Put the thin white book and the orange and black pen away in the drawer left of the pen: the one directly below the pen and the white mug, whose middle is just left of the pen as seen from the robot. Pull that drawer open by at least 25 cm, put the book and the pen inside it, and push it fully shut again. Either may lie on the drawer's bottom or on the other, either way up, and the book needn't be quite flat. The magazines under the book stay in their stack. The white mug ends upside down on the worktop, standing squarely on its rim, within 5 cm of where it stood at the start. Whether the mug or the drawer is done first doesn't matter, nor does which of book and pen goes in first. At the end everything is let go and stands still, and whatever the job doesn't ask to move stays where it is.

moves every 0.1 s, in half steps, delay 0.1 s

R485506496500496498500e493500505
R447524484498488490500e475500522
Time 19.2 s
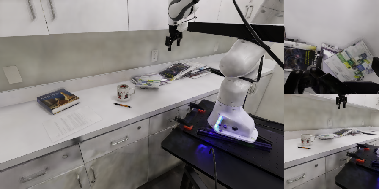C528 R557552519513597522426524438088e610460406

R387552463498474478500e446502543
R323584431499458466500e409506565
R268618393501446455500e371516581
R323594417501460465500e393516568
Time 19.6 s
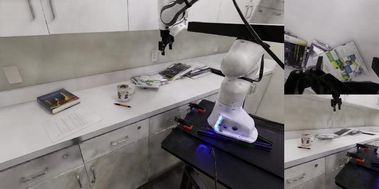C528 R536562508520595525443532424088e602460410

R305614383500452464500e371530569
R292634339502440461500e352546560
R342602371503454471500e381540541
R323630308505446471500e356556527
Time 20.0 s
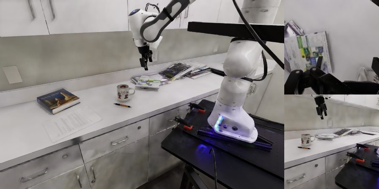C528 R505581484527591532473539412088e584465417

R329648254505436471500e342574511
R374612310506450477500e377562505
R384630259505446479500e367578491
R404634232501444484500e368590475
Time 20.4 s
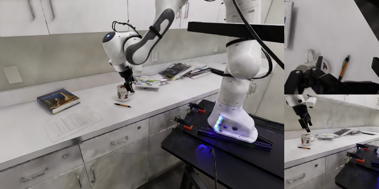C528 R484601447527587542506541409088e565473418

R434598302502458488500e401570479
R454602278500458490500e404578467
R472594286499460492500e415578463
R483584294497464494500e425574461
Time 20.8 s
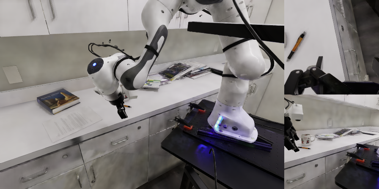C528 R476618409520587546532538413088e550483413

R493562345499474496500e442560469
R493534420502488498500e465540481
R489512480
R486498512
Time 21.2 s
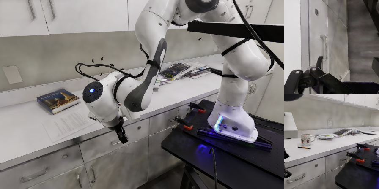C528 R477627387516587546543536417088e543490408

R487494518
R492492515
R495496509
hold
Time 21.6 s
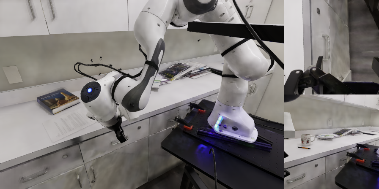C528 R475626390516587547542537417088e543491409

hold
hold
hold
hold
